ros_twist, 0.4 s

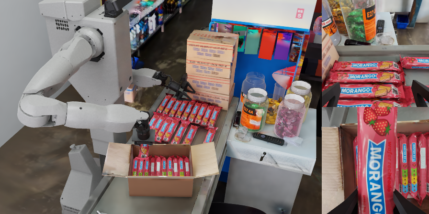R 377 -330 225, -11 34 -93, 96 27 -1, 38. L 449 249 167, 93 1 -37, 1 -100 -1, 89. Camera 881 -1517 1321, -28 78 -56, 94 34 0

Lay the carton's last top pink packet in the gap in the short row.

right_twist: {linear: {x: 0.052, y: 0.108, z: 0.003}, angular: {x: 0.04, y: 0.00, z: -0.10}}
right_gripper: {position: 0.027}
left_twist: {linear: {x: 0.000, y: 0.000, z: 0.000}, angular: {x: 0.00, y: 0.00, z: 0.00}}
left_gripper: {position: 0.089}
